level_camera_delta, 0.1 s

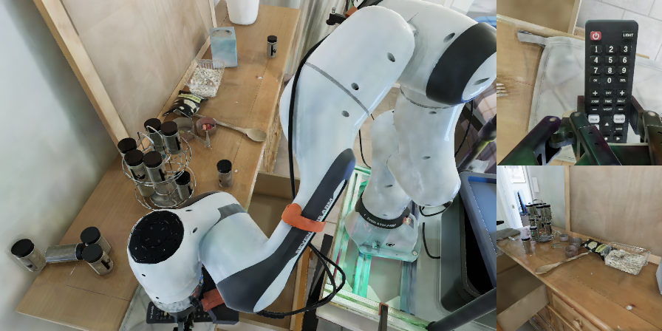R -122 692 183, -2 100 2, 4 2 -100, 44. Camera 1074, 0 77 64, 100 0 0

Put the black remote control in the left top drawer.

R512493500498498496460
